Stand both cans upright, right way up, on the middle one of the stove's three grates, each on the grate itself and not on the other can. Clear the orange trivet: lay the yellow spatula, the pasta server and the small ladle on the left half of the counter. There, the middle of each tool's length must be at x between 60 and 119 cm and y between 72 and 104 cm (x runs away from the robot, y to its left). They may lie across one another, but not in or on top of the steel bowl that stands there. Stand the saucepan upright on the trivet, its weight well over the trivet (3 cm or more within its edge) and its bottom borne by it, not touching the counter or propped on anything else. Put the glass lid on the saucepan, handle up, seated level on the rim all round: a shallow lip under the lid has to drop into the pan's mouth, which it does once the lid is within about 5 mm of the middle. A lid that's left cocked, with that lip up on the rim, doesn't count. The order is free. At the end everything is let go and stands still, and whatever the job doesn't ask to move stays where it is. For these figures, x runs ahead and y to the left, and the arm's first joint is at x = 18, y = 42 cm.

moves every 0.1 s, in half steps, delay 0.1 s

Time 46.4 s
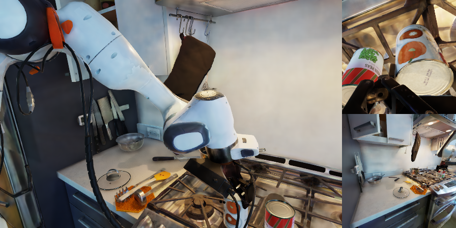C515 R540609381523596514448500585073e430483354

R537506516
R537504516
R537502516
R537500516
R537500516
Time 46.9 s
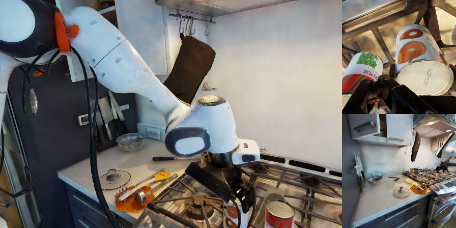C515 R540613380522597514448499585073e432485355

R537498516500496496490
R537494516500496496490
R537494516500496496490
R537494516500496496490
R537494516500496496490
R535494515500496496490
R533494514
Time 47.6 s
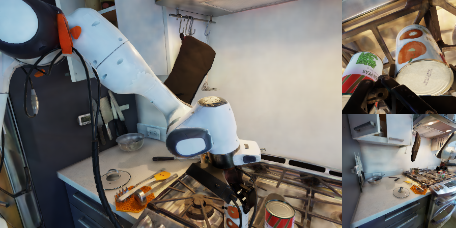C515 R542613381522596514447499585073e433486355

R524496510
R515498505
R504498502
hold
R494496499
